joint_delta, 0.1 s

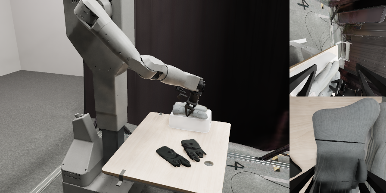R joints -49 -3 85 51 34 37 72, 498 135 112, -26 1 -97, 2 100 0, 75. L joints -30 17 10 -108 109 3 -23, 441 384 203, 84 3 -54, 54 0 84, 89. Torso joints -208. Base. Camera 783 -1474 813, -33 88 -34, 94 35 0

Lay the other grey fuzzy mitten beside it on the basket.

R500500500500500500501480 L500500500500500500500501 B500500500
